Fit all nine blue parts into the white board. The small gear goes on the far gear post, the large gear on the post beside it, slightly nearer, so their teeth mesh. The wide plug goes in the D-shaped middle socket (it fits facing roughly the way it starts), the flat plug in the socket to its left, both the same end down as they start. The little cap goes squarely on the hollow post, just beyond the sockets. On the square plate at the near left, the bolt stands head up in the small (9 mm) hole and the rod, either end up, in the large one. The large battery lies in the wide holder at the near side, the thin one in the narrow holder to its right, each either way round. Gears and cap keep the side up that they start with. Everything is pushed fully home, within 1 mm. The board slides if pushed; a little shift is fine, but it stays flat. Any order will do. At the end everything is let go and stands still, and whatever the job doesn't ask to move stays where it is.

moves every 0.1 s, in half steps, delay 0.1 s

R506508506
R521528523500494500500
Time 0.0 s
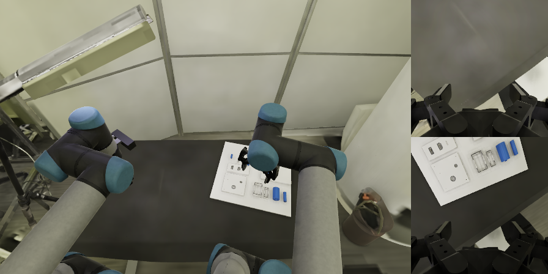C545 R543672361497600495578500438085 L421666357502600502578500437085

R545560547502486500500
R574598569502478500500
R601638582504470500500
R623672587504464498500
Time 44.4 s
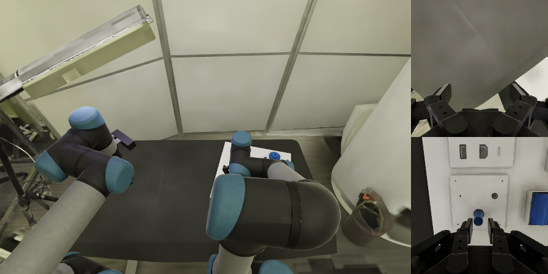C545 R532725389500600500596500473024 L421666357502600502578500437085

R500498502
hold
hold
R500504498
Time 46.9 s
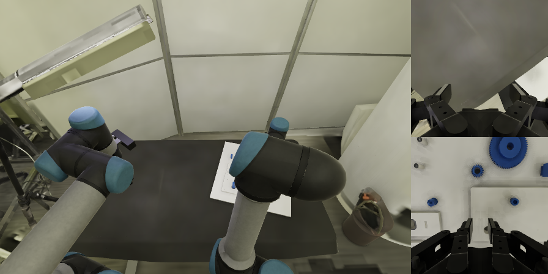C545 R578729413500600500596500473024 L421666357502600502578500437085

R585510517
R548504509
R526502506
R514500503
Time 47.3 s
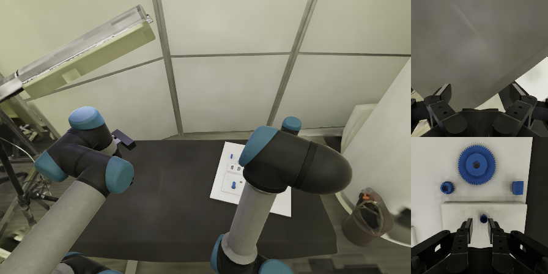C545 R590731415500600500596500473024 L421666357502600502578500437085

R508498502
R506498502
R502498502
hold
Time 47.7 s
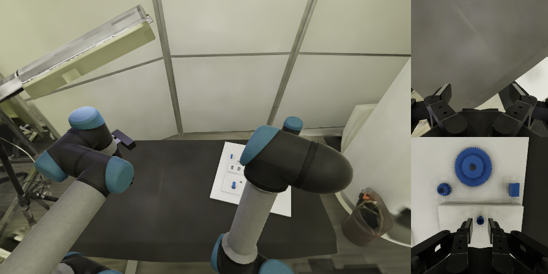C545 R591731415500600500596500473024 L421666357502600502578500437085

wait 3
R498508500
R498516500
R498520500
R498522500
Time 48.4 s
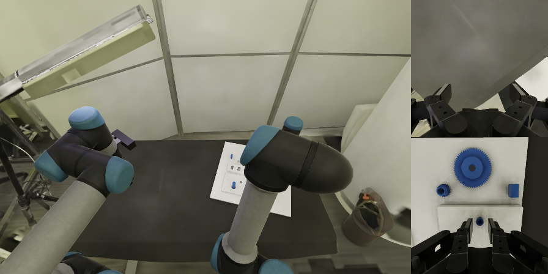C545 R591731416500600500596500473024 L421666357502600502578500437085

R498520500
R498518498
R498514498
R498512498
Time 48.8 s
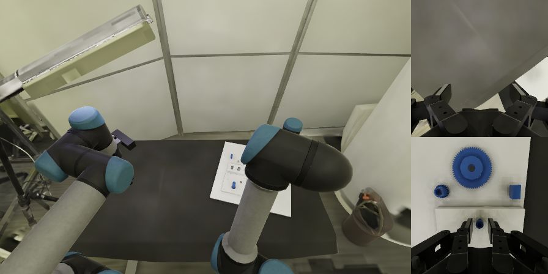C545 R592733416500600500596500473024 L421666357502600502578500437085

R498510498
R498508498
R498506498
R498506498
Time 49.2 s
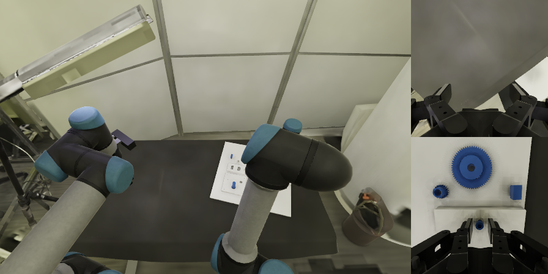C545 R592734416500600500596500473024 L421666357502600502578500437085

R498504498500500500476
R498504498500500498476
R498502498500500498476
hold
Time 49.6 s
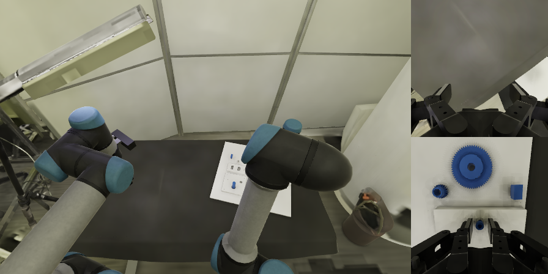C545 R591735416500600500596500473019 L421666357502600502578500437085

R498500500498500500486
R500500500498500500489
R500500500498500500489
R500500500500500500489
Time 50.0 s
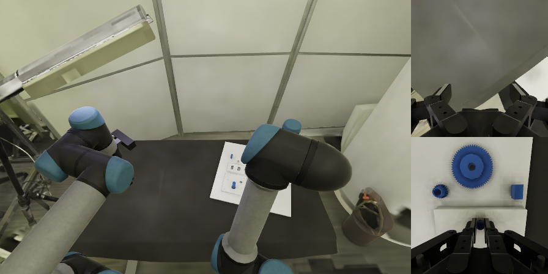C545 R591735416501600500596499473011 L421666357502600502578500437085

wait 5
R500498500
R500494500
R500492500
R500490500
R500486500
R502482502
R502480502
R502474502
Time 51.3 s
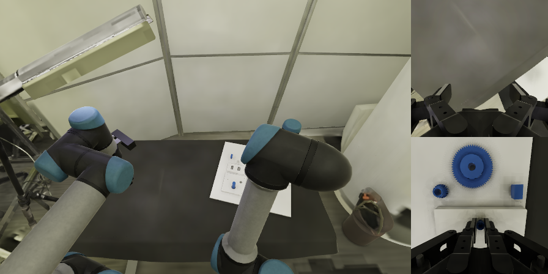C545 R591735416501600500596499473011 L421666357502600502578500437085

R502470502
R496464500
R490458497
R490462499
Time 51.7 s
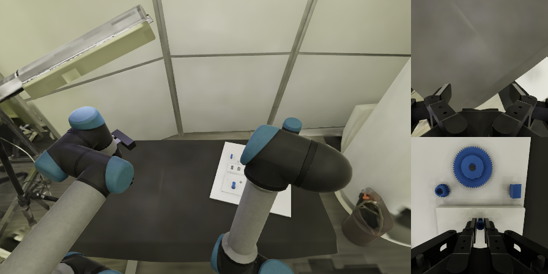C545 R591733415500600500596499473011 L421666357502600502578500437085

R492470500
R496478502
R498482502
R500486504
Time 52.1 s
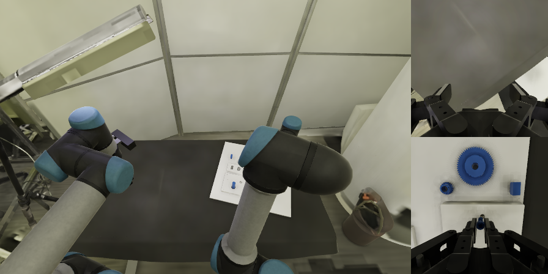C545 R590730415500600499596499473011 L421666357502600502578500437085

R502488504
R502490504
R502492504
R502494502
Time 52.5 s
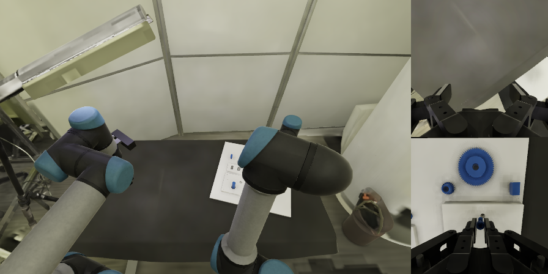C545 R590729415501600500596499473011 L421666357502600502578500437085

hold
hold
hold
hold
